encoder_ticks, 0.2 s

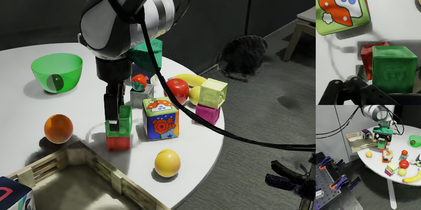R joints 9 40 -13 -106 15 144 -37, 640 -37 85, 0 0 -100, -42 91 0, 84. Camera 225 570 572, 39 -76 -52, -89 -45 0
2153,2500,1901,847,2215,3691,1625,84

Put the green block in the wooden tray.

2153,2500,1901,847,2215,3690,1625,44
